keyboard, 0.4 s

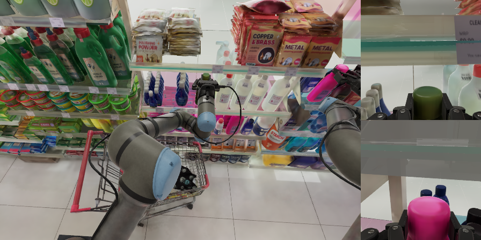R 770 525 676, -7 17 98, 100 0 7, 47. L 132 586 701, 9 3 100, 100 0 -9, 35. Camera 511, 0 81 59, 100 0 0

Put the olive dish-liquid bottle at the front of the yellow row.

R> a5 f1 s72 x40 L> a6 s72 x35
